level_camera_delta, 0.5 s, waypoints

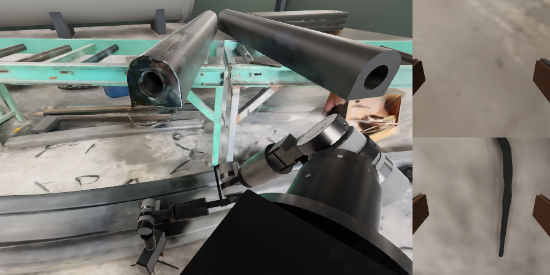R -210 959 356, 0 100 0, 30 0 95, 71. L -733 844 -74, -59 67 45, 62 1 79, 74. Base. Head -52 37. Camera 1016, 0 60 80, 100 -1 0

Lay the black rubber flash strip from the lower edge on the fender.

R501505498500500500503 L500500500 B500500500
